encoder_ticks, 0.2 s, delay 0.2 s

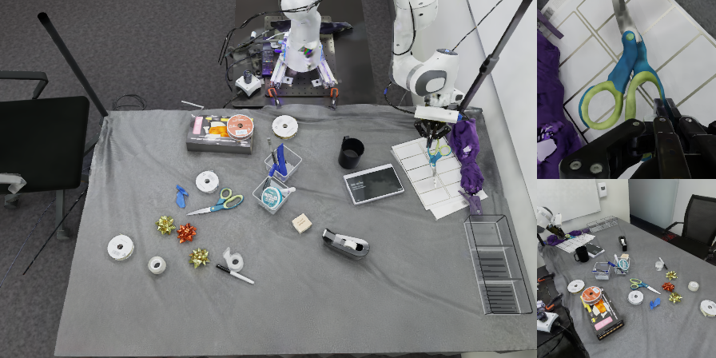R joints 57 32 -10 -122 -67 166 -42, 413 449 78, 46 6 -89, -38 -89 -25, 5. Camera 1221 -157 1392, -45 1 -89, 1 100 0
2692,2410,1937,655,1285,3937,1568,5

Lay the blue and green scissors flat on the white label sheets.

2722,2498,1899,709,1213,3973,1666,0
